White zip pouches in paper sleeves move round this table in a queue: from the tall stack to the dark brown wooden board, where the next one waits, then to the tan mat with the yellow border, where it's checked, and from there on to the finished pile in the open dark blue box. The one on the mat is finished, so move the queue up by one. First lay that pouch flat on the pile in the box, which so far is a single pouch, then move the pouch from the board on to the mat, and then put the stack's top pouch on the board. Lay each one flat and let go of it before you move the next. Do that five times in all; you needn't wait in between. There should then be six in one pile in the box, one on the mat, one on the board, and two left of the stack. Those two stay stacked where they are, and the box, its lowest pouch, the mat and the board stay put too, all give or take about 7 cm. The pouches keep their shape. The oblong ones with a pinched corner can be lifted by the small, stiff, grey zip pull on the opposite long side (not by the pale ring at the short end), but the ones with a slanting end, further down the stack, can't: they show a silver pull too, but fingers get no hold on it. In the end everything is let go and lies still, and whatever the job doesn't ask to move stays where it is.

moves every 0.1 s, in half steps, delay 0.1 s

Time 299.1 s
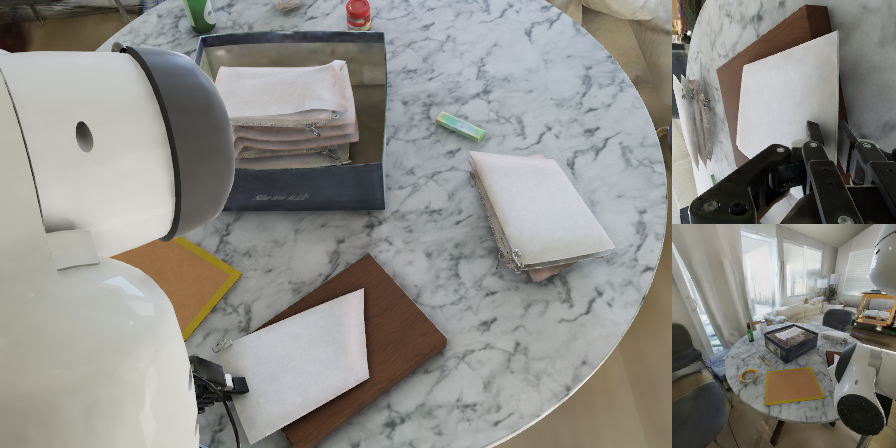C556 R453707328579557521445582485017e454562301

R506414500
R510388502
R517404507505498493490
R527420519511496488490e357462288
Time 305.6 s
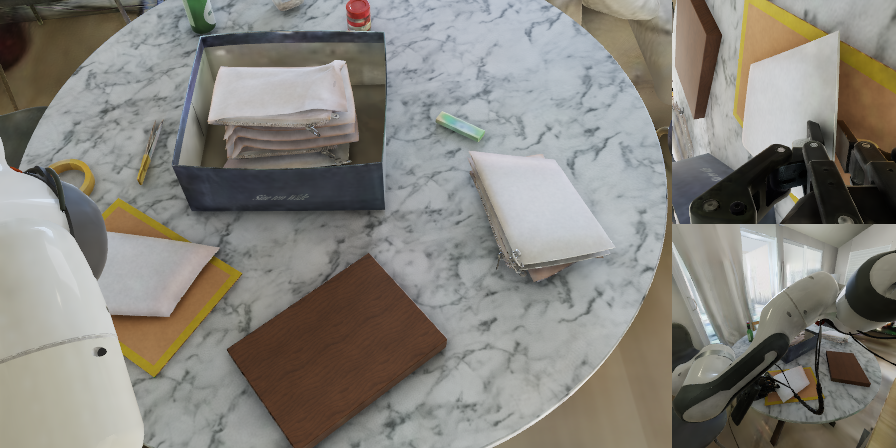C556 R387711376579557476445582516017e413618326

R509508492499504496490
R502504496
hold
hold
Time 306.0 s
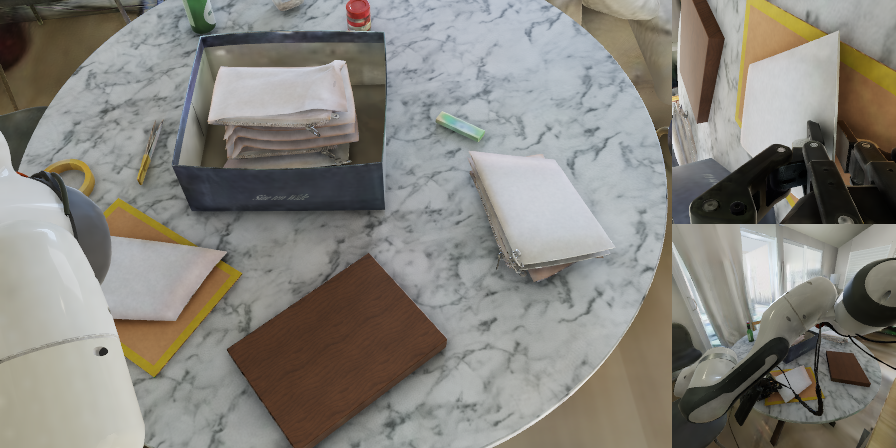C556 R389713375580555474448584516016e413620326

hold
hold
hold
hold
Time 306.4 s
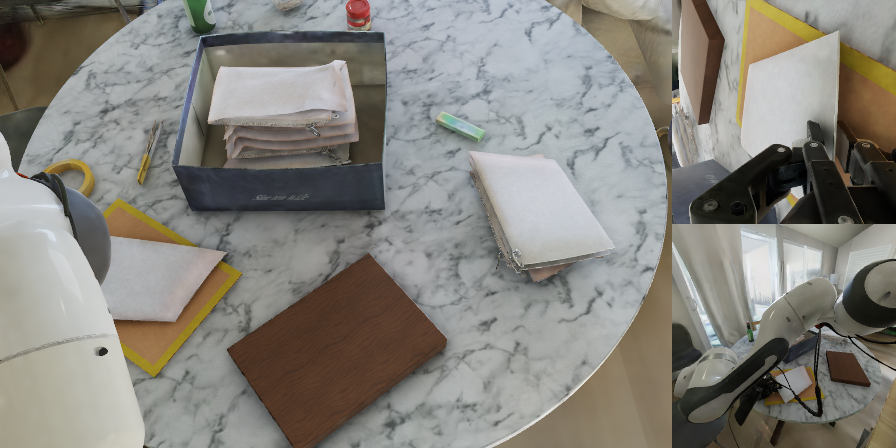C556 R389713375580555474448584516016e413620326

hold
R497498500500500500514
R497494500
R493492501500500500510
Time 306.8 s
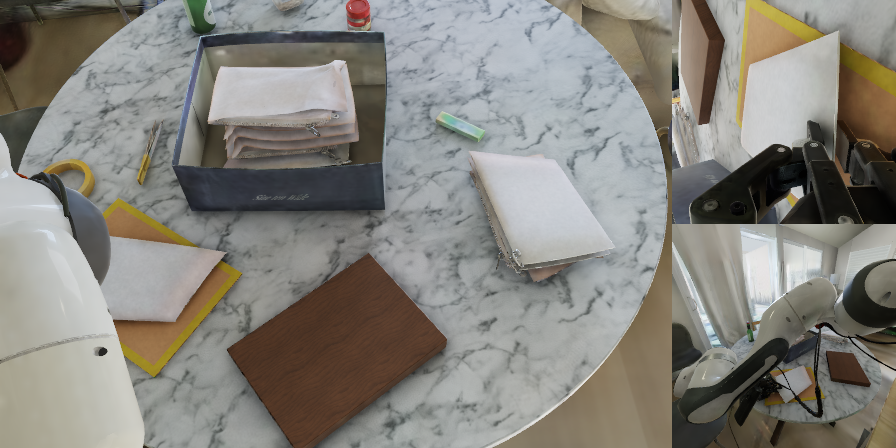C556 R389713375580554474448584517020e413620326

R491490502
R481494506501498504500
R475494508501498507500
R465492512502500511500
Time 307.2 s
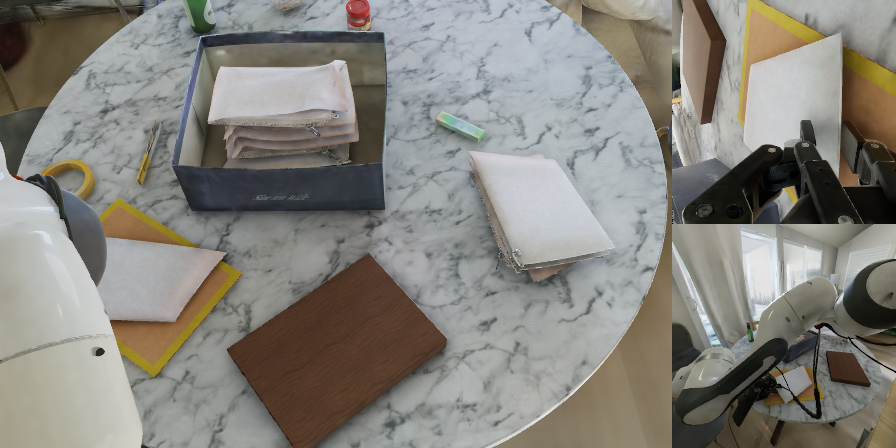C556 R388711375580555475448584517026e412620326

R458492515504500517500
R455480518505500525500
R456470519506498529500
R500448518504498526495
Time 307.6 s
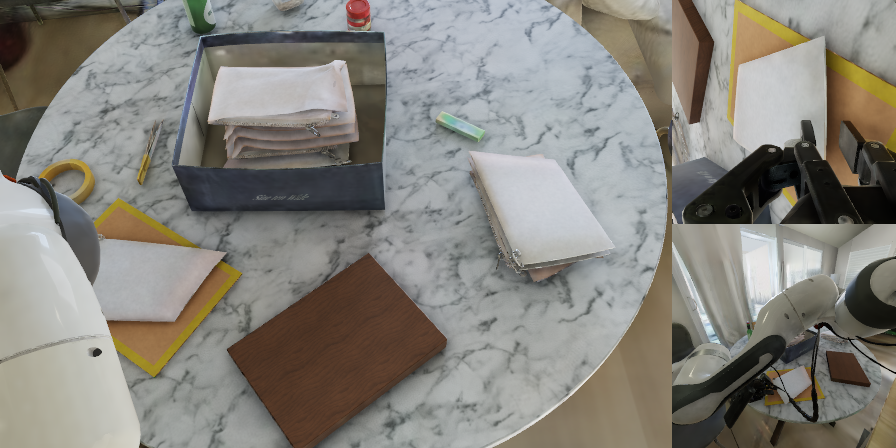C556 R381710376575561476442579519026e411619325

R544430515503496521495
R586434511500494518489
R609446507499490517493
R621458499499488514495
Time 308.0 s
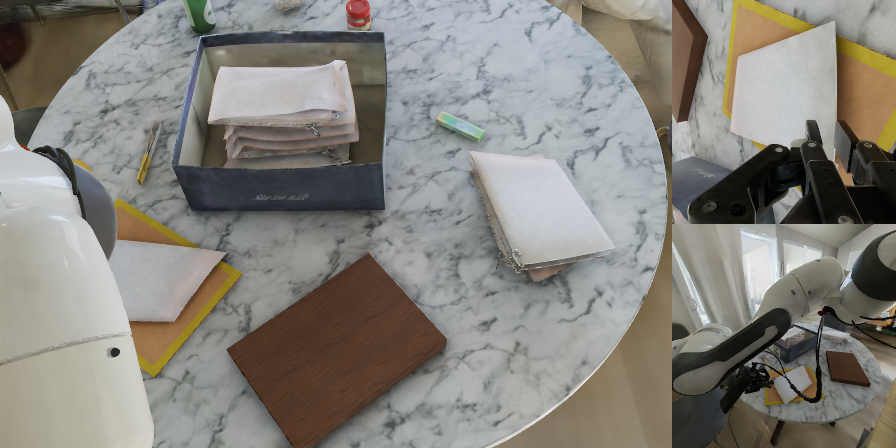C556 R383702380568569476434572521016e419610327

R598472492498486510500e595388487
R596476486498486510493e585392477
R596476486499484511493
R607474490499482511495
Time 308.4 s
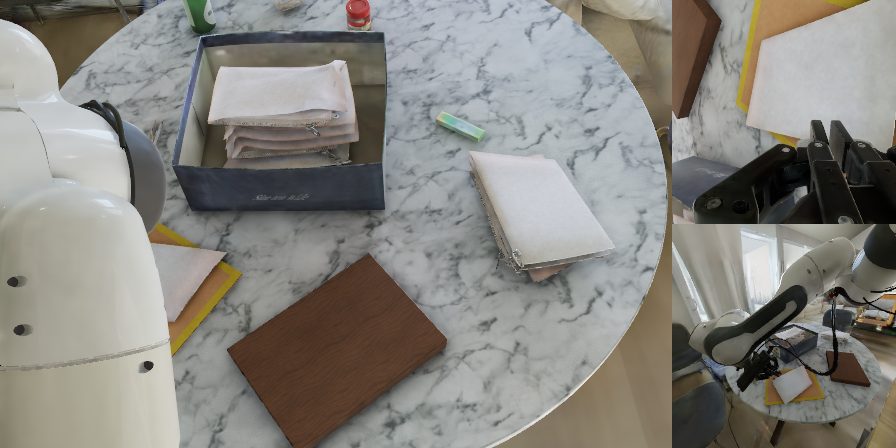C556 R395699382563573476429568520009e433598328

R597476490499484508500
R602474489499486508493
R600476488499486511493
R606474488499484514494
